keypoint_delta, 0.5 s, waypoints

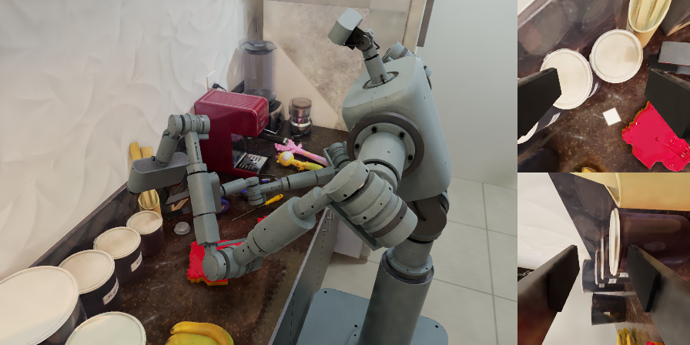R -290 829 1004, -87 0 -50, 0 100 0, 51. L -321 731 914, -39 91 16, 74 21 64, 88. Camera 948, 0 56 83, 100 0 0

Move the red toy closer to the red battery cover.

R637487574495472537488460509 L500500500497499497503501503
